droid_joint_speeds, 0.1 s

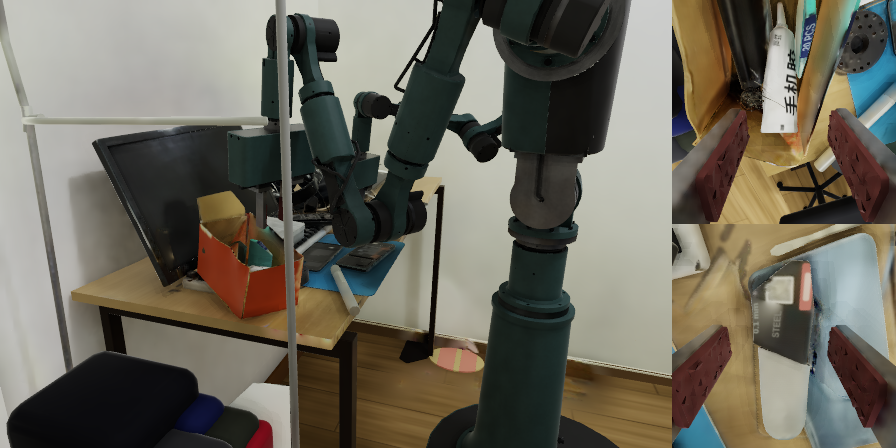R joints 144 -113 41 52 24 -99 -124, 462 -93 38, 9 0 -100, -6 -100 -1, 48. L joints -111 -97 112 -130 -1 146 -13, 369 370 158, 11 -3 -99, -19 -98 0, 38. Camera -93 964 381, 48 -83 -30, -87 -50 0

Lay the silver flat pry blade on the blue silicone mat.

[0.00, 0.00, 0.00, 0.00, 0.00, 0.00, 0.00, 0.43, 0.27, 0.07, 0.19, -0.58, 0.20, -0.25, 0.01, 0.56]
